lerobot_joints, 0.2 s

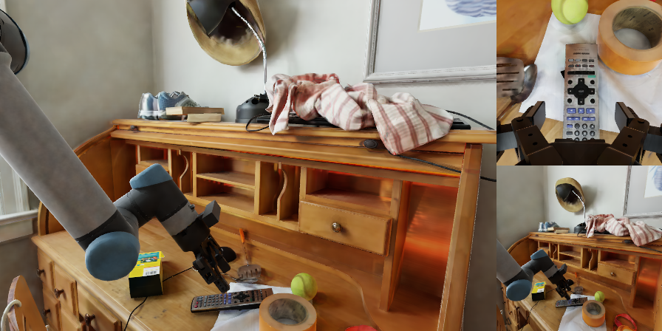R joints -210 -58 118 -184 -101 16, 594 -245 76, 37 -43 -82, -76 -65 0, 73. Camera 153 -654 442, 78 61 -17, 62 -79 1
{"j1.pos": -210.3, "j2.pos": -57.8, "j3.pos": 118.2, "j4.pos": -183.6, "j5.pos": -100.6, "j6.pos": 15.6, "grip.pos": 86}

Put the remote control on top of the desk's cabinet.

{"j1.pos": -210.7, "j2.pos": -55.6, "j3.pos": 117.3, "j4.pos": -185.2, "j5.pos": -100.4, "j6.pos": 15.3, "grip.pos": 86}
